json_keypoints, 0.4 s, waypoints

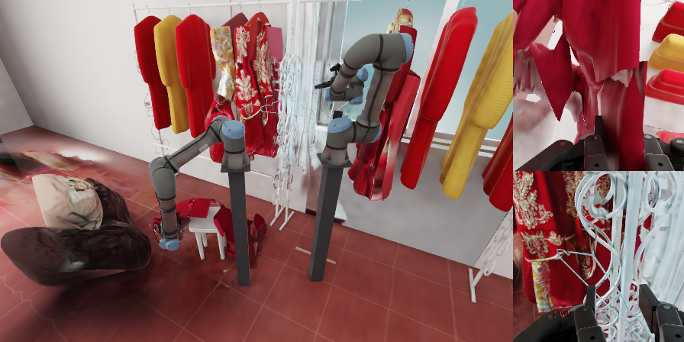R 427 -265 1355, 72 60 -36, 64 -77 0, 39. L 195 732 530, 100 -4 -8, 9 27 96, 24. Camera -1251 210 1756, 85 -3 -52, -5 -100 -2
{"right": {"points": [340.8, -336.5, 1397.6, 407.8, -242.0, 1354.7, 445.7, -287.3, 1354.8]}, "left": {"points": [75.2, 736.7, 539.5, 196.6, 738.0, 550.8, 192.8, 726.5, 508.9]}}

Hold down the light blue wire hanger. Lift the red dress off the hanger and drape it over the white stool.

{"right": {"points": [340.8, -336.4, 1397.6, 407.8, -241.9, 1354.6, 445.7, -287.2, 1354.7]}, "left": {"points": [75.6, 744.3, 504.0, 195.5, 738.8, 494.6, 192.1, 731.9, 476.1]}}
